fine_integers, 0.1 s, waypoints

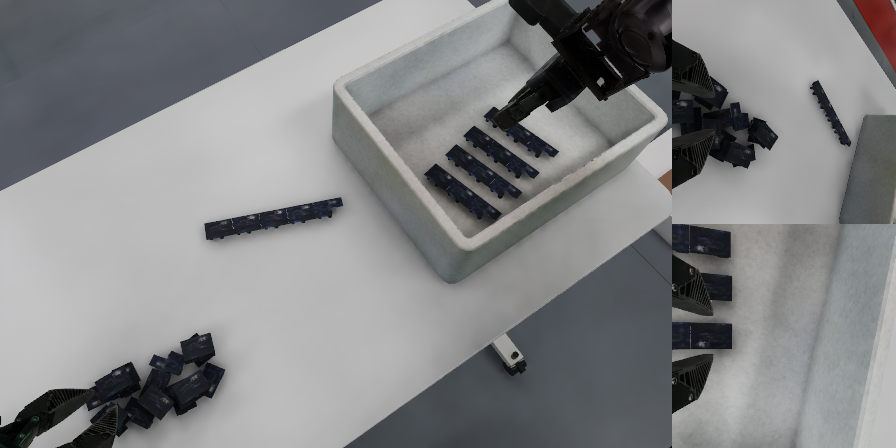R 526 -488 53, 39 10 -91, 23 -97 0, 37. L 439 203 101, 33 -65 -68, -89 -45 0, 32. Camera 172 55 834, 38 -25 -89, -55 -84 0
52594,-48789,5350,-30048,-3578,-6367,3731,43937,20265,10136,21760,-13329,9490,3217

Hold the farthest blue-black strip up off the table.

52700,-48804,8335,-29969,-3581,-6582,3833,44208,19354,9986,21487,-13569,9417,3203
